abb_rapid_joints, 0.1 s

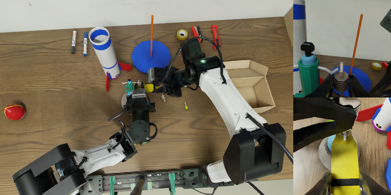R joints 11 95 75 -52 -43 -75, 328 -72 185, 7 71 -70, 100 -1 10, 29. L joints -61 97 37 62 -59 -5, 320 -15 222, 100 -3 2, -3 -100 10, 14. Camera 54 -25 835, 34 -2 -94, -7 -100 0
T_ROB_R: MoveAbsJ [11.0,95.0,74.8,-52.4,-43.2,-75.4], vmax, fine, tool0;
T_ROB_R: g_MoveTo 29.1;
T_ROB_L: MoveAbsJ [-61.1,96.9,37.0,61.6,-58.7,-5.5], vmax, fine, tool0;
T_ROB_L: g_MoveTo 13.9;

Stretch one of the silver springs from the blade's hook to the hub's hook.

T_ROB_R: MoveAbsJ [10.9,95.3,75.2,-52.6,-42.8,-75.3], vmax, fine, tool0;
T_ROB_R: g_MoveTo 17.9;
T_ROB_L: MoveAbsJ [-60.7,98.3,35.2,63.9,-59.2,-8.8], vmax, fine, tool0;
T_ROB_L: g_MoveTo 0.0;
